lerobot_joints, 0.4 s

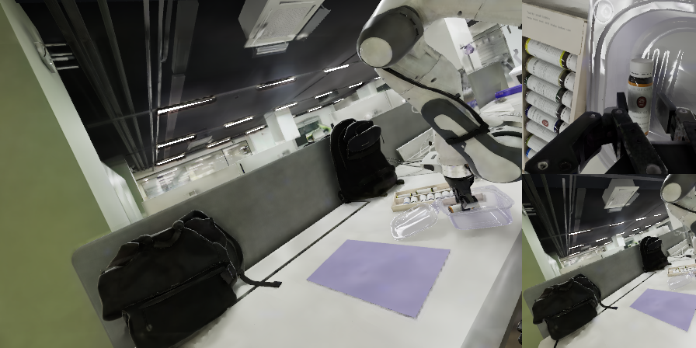R joints 15 43 -43 -153 -21 213 -28, 391 -260 31, 27 -39 -88, -50 73 -47, 28. Camera 53 587 430, 88 -47 -6, -45 -80 -39
{"j1.pos": 15.4, "j2.pos": 43.5, "j3.pos": -43.3, "j4.pos": -153.3, "j5.pos": -20.7, "j6.pos": 212.9, "j7.pos": -28.1, "grip.pos": 34}

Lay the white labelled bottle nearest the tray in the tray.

{"j1.pos": 14.8, "j2.pos": 44.2, "j3.pos": -42.5, "j4.pos": -153.0, "j5.pos": -20.4, "j6.pos": 213.2, "j7.pos": -28.2, "grip.pos": 35}
